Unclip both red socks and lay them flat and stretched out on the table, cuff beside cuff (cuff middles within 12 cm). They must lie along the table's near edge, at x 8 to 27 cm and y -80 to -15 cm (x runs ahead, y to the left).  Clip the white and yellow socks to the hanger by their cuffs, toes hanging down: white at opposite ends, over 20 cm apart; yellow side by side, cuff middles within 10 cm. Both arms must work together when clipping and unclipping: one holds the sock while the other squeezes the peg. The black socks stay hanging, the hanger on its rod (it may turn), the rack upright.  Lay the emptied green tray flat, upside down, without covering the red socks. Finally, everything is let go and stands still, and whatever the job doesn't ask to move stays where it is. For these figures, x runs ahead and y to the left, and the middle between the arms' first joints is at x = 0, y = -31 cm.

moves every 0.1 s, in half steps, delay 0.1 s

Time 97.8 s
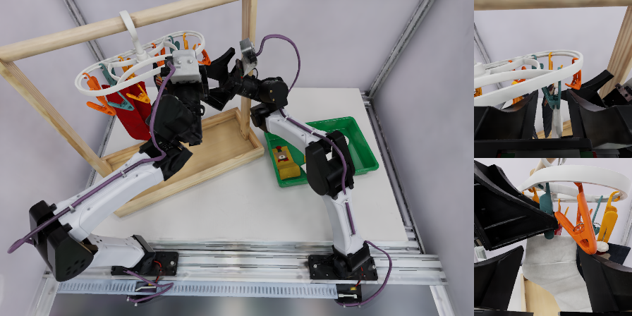C559 R470613381413451491490499600086 L467602381492474596600502509042

R498508504
R498508504
R507524505 L502504487
R515542505 L503510473
R525558505499502493500 L504512456
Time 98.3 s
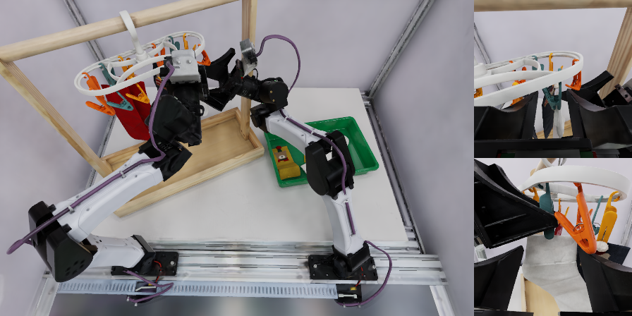C559 R470614381413451491490500600086 L467603381492474596600502509042

R536562505499504487500 L502508445
R554564504503508476500 L502502435
R566558493508510467500 L499500432503496497500
R558528484515508471500 L495500446502494499500
R555518478516510470494 L491498468502492499500
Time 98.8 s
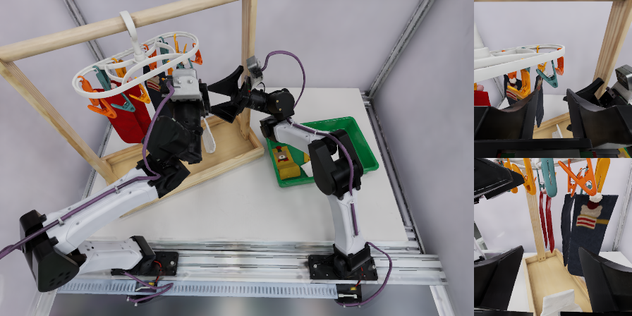C559 R479631383407463499496507600086 L469605369495473596600501505042

R554532480512512465494 L490498488500490500500
R547550483505510466493 L495504497498492501500
R555560490503514463489 L499506498497494503500
R557566493503516463489 L502508499497496503500
R553568491500514466490 L502508499
